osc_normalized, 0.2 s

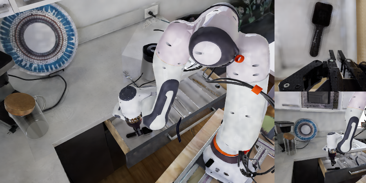R 373 150 -45, 0 -15 -99, -94 33 -5, 11. Camera -39 558 936, 46 -46 -76, -71 -71 0

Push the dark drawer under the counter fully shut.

[-0.148, 0.077, 0.068, -0.111, -0.045, 0.065, 0.93]
